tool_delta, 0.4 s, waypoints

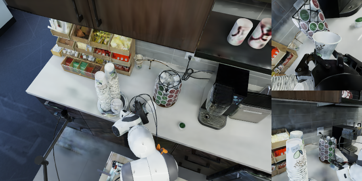R 71 1209 591, 54 49 68, 41 55 -73, 71. Camera 1337, 0 85 52, 100 0 0

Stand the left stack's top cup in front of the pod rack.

R501555522489518467499
